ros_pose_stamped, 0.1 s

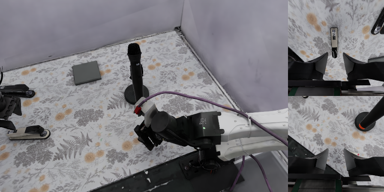R 151 -113 101, 67 47 -57, 58 -81 0, 55. L 346 316 119, 10 31 -95, 95 -32 0, 56. Camera -124 -19 729, 55 -19 -82, -34 -94 -1
right_pose: {position: {x: 0.1508, y: -0.1131, z: 0.1008}, orientation: {x: -0.845, y: -0.270, z: -0.440, w: 0.141}}
right_gripper: {position: 0.0554}
left_pose: {position: {x: 0.3461, y: 0.3162, z: 0.1193}, orientation: {x: -0.800, y: -0.577, z: -0.134, w: 0.096}}
left_gripper: {position: 0.0562}

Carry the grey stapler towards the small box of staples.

right_pose: {position: {x: 0.1507, y: -0.1133, z: 0.1005}, orientation: {x: -0.845, y: -0.270, z: -0.439, w: 0.140}}
right_gripper: {position: 0.0556}
left_pose: {position: {x: 0.3429, y: 0.3166, z: 0.1183}, orientation: {x: -0.801, y: -0.577, z: -0.127, w: 0.099}}
left_gripper: {position: 0.0564}
